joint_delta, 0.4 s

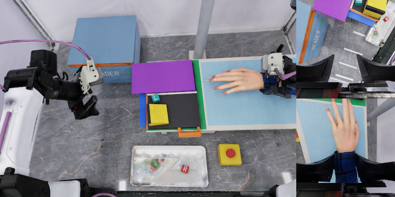R joints -13 102 96 -78 -44 -104, 371 -295 194, 23 66 -72, 96 -5 27, 65. L joints 7 82 81 -73 37 67, 288 263 207, 27 -57 -77, -90 -43 0, 79. Camera -4 4 835, 43 11 -89, 6 -99 -10

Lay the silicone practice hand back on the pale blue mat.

R494487443569494487485 L500500500500500500501
